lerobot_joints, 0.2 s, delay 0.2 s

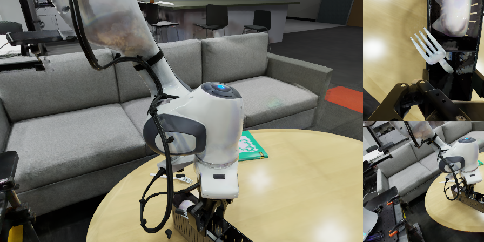R joints 6 56 -15 -101 29 155 43, 618 -99 111, 1 0 -100, 95 30 1, 60. Camera 391 -423 601, 37 80 -48, 91 -42 0
{"j1.pos": 6.4, "j2.pos": 55.8, "j3.pos": -14.6, "j4.pos": -101.2, "j5.pos": 28.8, "j6.pos": 154.5, "j7.pos": 42.9, "grip.pos": 68}

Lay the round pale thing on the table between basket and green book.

{"j1.pos": 6.7, "j2.pos": 53.9, "j3.pos": -14.7, "j4.pos": -104.4, "j5.pos": 28.6, "j6.pos": 154.5, "j7.pos": 42.5, "grip.pos": 56}
